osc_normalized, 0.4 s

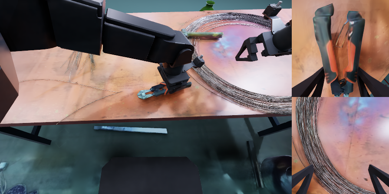R 560 -338 118, 40 9 -91, 22 -98 0, 99. L 498 -64 30, -1 -1 -100, -95 -31 1, 54. Base. Camera 219 24 429, 50 0 -87, -1 -100 0

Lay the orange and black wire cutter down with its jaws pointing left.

[0.000, 0.000, 0.000, 0.000, 0.000, 0.000, -0.98, 0.014, 0.005, -0.040, 0.000, -0.010, 0.007, 0.71, 0.000, 0.000, 0.000]
